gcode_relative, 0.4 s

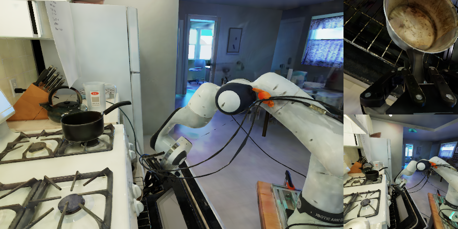R 670 -102 -272, 50 38 -78, 82 -51 27, 24. Camera 321 619 441, 28 -90 -34, -95 -31 3

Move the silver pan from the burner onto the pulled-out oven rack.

G91 G1 X0.0 Y0.2 Z-13.1 A-0.2 B0.0 C-0.1 S0.4
